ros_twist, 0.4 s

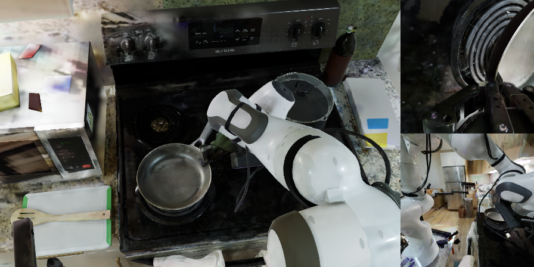R 536 121 89, 1 52 -85, -25 83 50, 5. Camera -20 233 1068, 55 -10 -83, -16 -99 1

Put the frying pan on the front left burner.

twist: {linear: {x: -0.005, y: -0.001, z: -0.095}, angular: {x: 0.00, y: 0.00, z: 0.00}}
gripper: {position: 0.000}
